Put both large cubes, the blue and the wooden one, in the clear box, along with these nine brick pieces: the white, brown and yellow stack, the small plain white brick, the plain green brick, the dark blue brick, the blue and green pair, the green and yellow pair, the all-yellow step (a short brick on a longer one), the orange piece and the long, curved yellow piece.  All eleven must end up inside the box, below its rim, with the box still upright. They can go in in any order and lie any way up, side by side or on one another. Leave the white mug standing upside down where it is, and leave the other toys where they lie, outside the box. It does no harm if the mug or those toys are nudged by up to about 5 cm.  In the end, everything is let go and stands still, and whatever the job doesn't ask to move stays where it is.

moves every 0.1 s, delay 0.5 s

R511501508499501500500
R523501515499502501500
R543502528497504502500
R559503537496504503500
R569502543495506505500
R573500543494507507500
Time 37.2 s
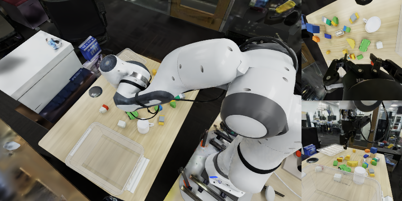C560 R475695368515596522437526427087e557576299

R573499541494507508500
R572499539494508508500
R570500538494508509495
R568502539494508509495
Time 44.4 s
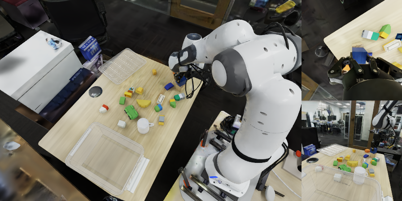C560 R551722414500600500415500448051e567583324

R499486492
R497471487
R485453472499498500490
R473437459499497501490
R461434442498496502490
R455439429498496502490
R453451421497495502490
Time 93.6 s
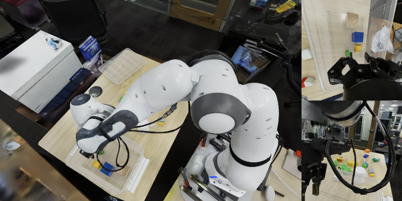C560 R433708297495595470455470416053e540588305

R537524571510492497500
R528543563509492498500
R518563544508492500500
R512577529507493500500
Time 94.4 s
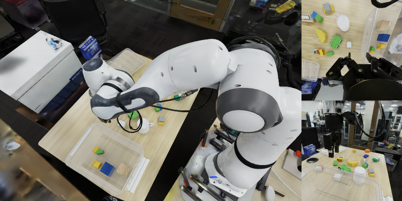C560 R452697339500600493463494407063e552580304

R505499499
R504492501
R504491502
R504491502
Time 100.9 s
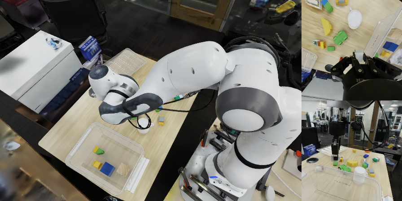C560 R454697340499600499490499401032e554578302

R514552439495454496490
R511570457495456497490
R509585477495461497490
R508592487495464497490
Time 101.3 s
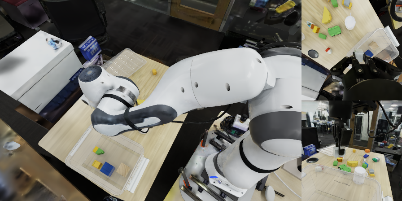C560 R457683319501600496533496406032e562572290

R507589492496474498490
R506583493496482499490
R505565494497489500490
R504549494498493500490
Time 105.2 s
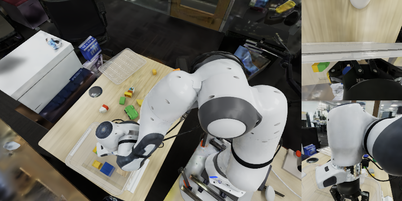C560 R466734297510599494587488453044e542585302

R509425548503496499513
R510449565502495499523
R509469577501495499514
R507487583500496499511
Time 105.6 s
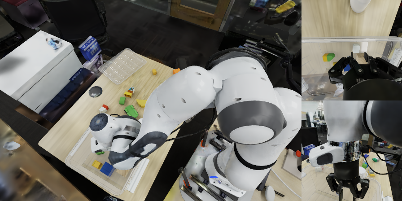C560 R463717297508599493588489453051e550579297

R504498586500496499500
R500506587500495499500
R495511587500494499500
R491516589500494499500
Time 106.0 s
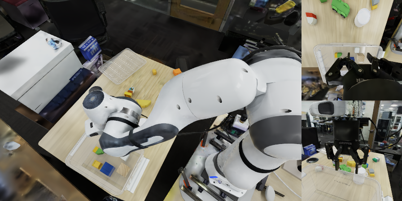C560 R463696311506600497590493456072e561573290

R488518591501494500500
R488522592501494500500
R488524592501494501500
R489528590501495501500
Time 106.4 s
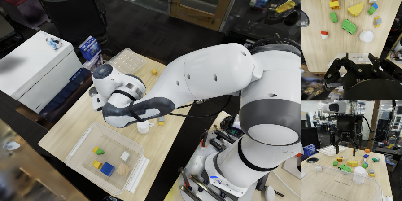C560 R465694337504600498591496458079e560574297

R491532589501495501500
R492540583501495501500
R492548578500496501500
R493550559500496501500
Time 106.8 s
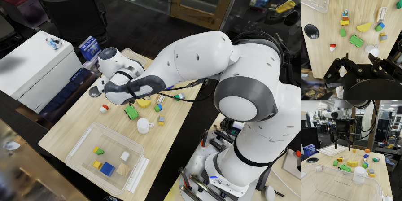C560 R464699362502600499593497463079e555581310

R493549543501497500500
R497533524
R501517510
R502503506
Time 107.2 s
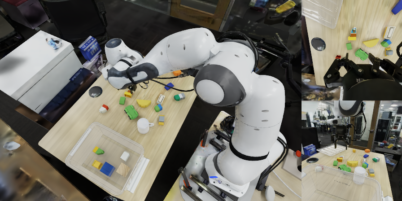C560 R463708386501600499594499466079e550591323

R502495506
R503495506
R503495506
R503495506
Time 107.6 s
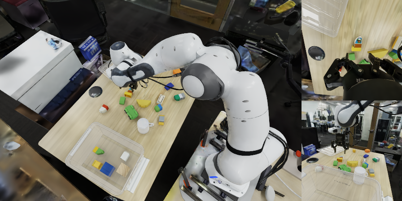C560 R463723396500600498595500468079e546601332

R503495505
R503495504
R503496502
R503497501
R503498500
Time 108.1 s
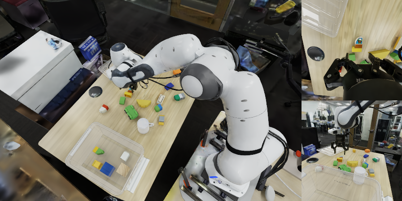C560 R462724397500600499595500468079e546602333

R503499499
R502500498
R502500498
R502500497
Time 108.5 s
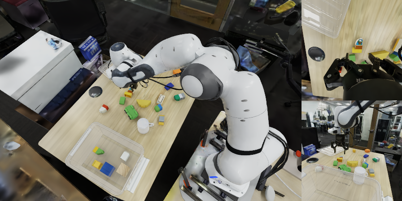C560 R462723398500600501595500469079e546602333

R502500498
hold
hold
hold
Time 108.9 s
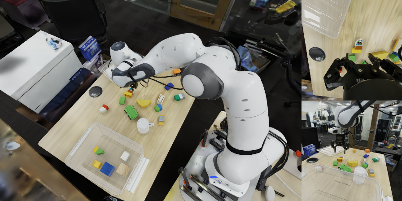C560 R463722399500600501595500469079e546602333

hold
R496515504500502500500
R492531508
R492542509
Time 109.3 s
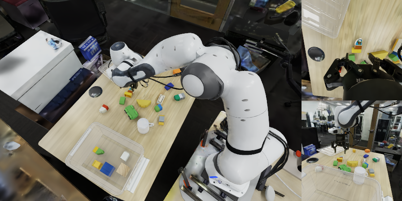C560 R463722398500600500595500469079e546602333

R491550510500502501500
R489546511
R488538511502501502500
R491525507502501502500
R494515503503501502500
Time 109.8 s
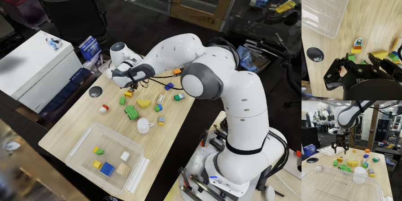C560 R464725398501600499595498468079e546603334

R493509503503500502500
R494507504503500502500
R494507503503500502500
R495507503503500502500
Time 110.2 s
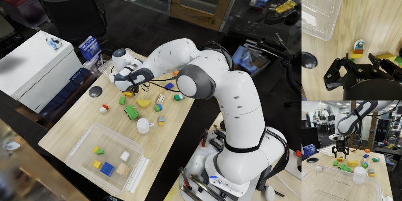C560 R464736398502600497594497467079e544609337

R495508503503500502500
R495508503502500502500
R496507502
R497506501
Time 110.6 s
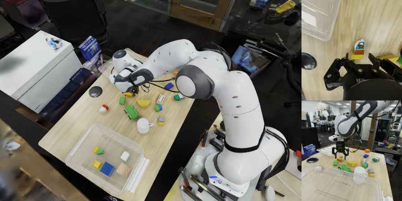C560 R464737398502600497594497467079e544610338

R498504501
R499502501
hold
hold
hold
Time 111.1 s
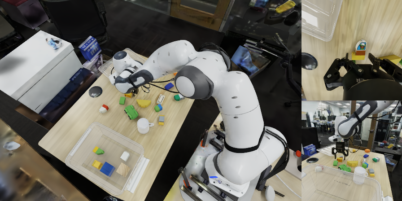C560 R463738398501600499594499467079e543610337

hold
R499499500500500500460
R499499500500500500460
R499499500500500500460
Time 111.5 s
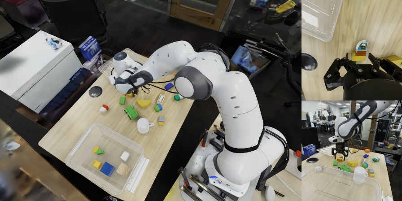C560 R463739399500600500594500467079e543611337

R499499500500500500460
R499499500500500500460
R499499500500500500460
R499499500500500500460
R499499500500500500460
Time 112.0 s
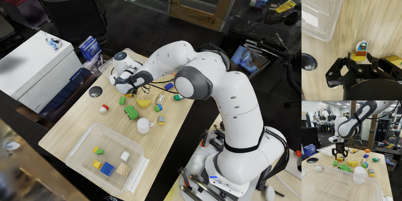C560 R463739399500600500594500467062e543611337

hold
hold
hold
hold
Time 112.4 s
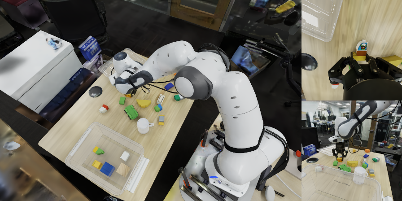C560 R463739399500600500594500467048e543611337

R503485496
R505470493
R504445486
R505424477
R507412464
R510408456497501498490
R513412448497502498490
R514418443497502498490
R514424439497502498490
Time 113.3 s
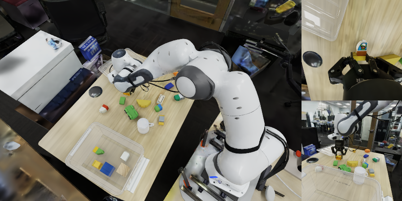C560 R461731399499600502594502467048e544607335

R514429436497502498490
R513433433497503498490
R512437431497503498490
R511442426497503498490
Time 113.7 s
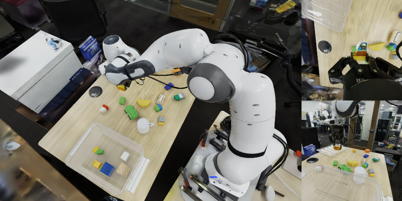C560 R457704390498600501594502466048e549593326

R509447423497503499490
R508455419497503499490
R507462417498503499490
R507474414498503498490
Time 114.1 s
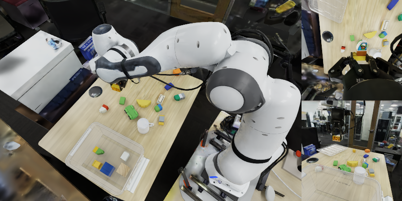C560 R455682372497600498593502464048e555582313

R506483412498503498490
R502501414498503498490
R498514416498504499490
R495537428498504499490
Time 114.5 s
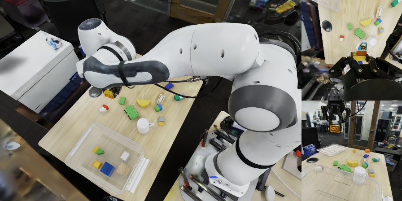C560 R452665350496600495592502462048e560575300

R491555440498504500490
R494574458498504501490
R496586472498503501490
R499594487498503501490
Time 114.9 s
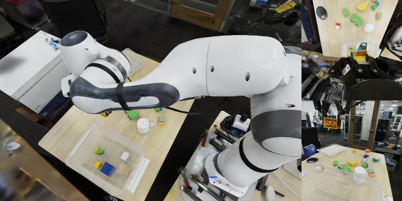C560 R449659323496600493591501459048e563572290

R501596495
R500596499
R499595500500501500490
R498589499
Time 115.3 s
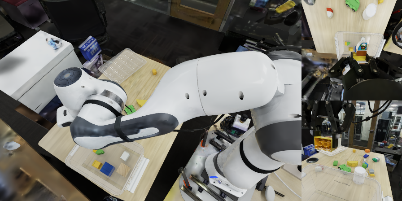C560 R446674304496600491590500456048e561573289

R497584498
R497568497
R496553497
R495536498
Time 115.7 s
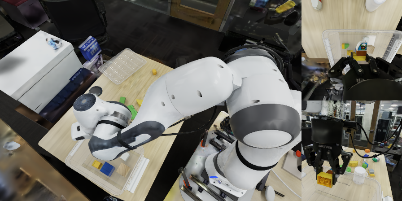C560 R446701301495599490589500453048e552578296

R494524499
R498513500
R503506500
R504502501501499501514
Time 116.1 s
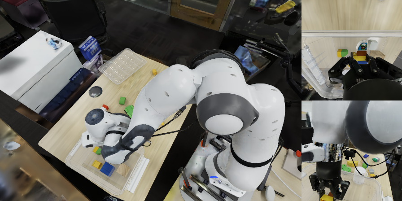C560 R446726301495599489588499453048e541587304

R504501501501499501512
R504501501501499501512
R504501501501499501507
R504501501
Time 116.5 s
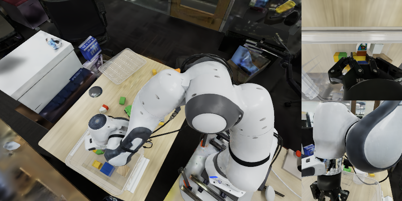C560 R446733300495599488588498452048e536591307

R505501501
R504501502
R503500502
R502498502
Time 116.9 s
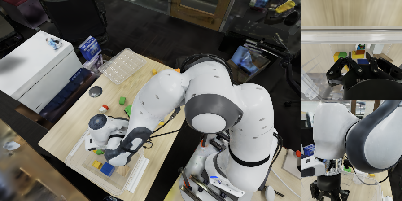C560 R446733299495599488588499452060e536591307

R501498501
R500498500
R500498500
R500498499
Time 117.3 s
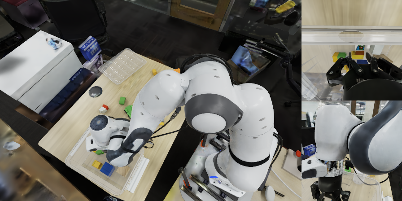C560 R447734299495599489588500453060e536591307

R501498499
R501498499
hold
hold
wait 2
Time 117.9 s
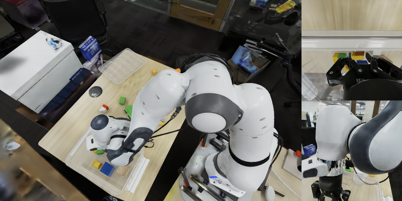C560 R447734300494599489588500453060e536591307

hold
R504486501
R509472502
R511448505500501499500
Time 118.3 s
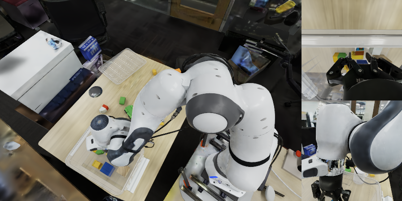C560 R447734300494599489588500453060e537590307

R513428508500502498500
R517416514501503498505
R521411518501503498505
R530419529501504498510
R537428537500505498506
R544445548500506499508
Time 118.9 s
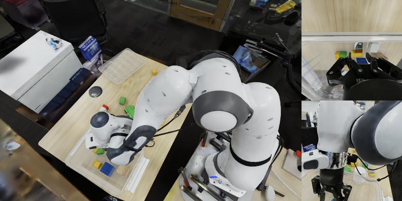C560 R447726301493599489587501452060e542587305

R548459555500506499500
R551474560499507499500
R551484562499507499500
R549493562498507500500
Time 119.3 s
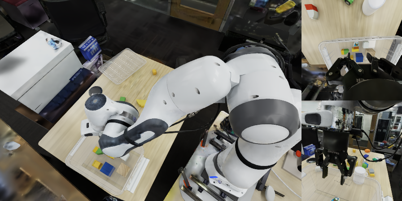C560 R452701308494599492584501446069e556576296

R546498561498508500500
R543502562498508500500
R541505563498508500500
R539508566498508500500
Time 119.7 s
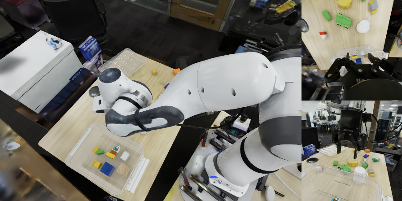C560 R466689327495600495579501438075e567571287

R537511569499508500500
R534516572499508500500
R531519576500508500500
R529522578500508500500
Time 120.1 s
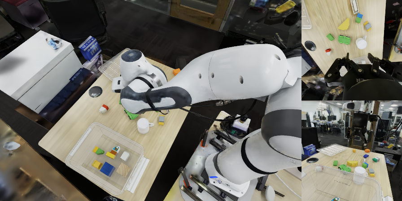C560 R482690348496600497571500429075e571570288

R530524579500507501500
R531525579499507501500
R533526580499507500500
R533527581500507500500
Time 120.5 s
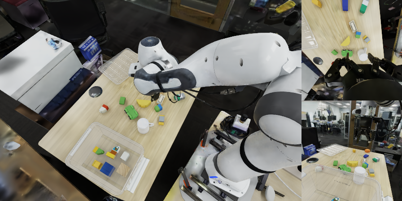C560 R498692368497600498561500421075e572570293

R533529581500507500500
R534531581500506500500
R535532582500506500500
R535534582500505500500
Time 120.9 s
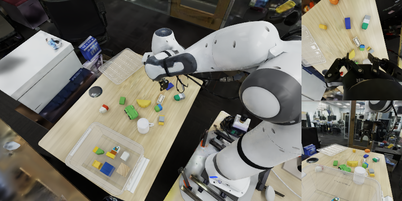C560 R512697389498600499551500414075e571573304

R536535583500505500500
R536538582500504499500
R536540581500503499500
R528540568499501499500
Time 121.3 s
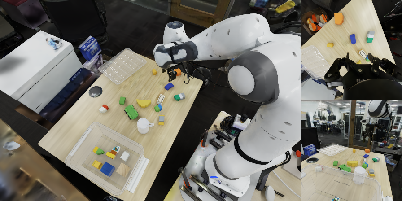C560 R527703409499600499541500409075e571578317

R521540557498500499500
R510530533
R502520515498497500500
R497511505498497500500
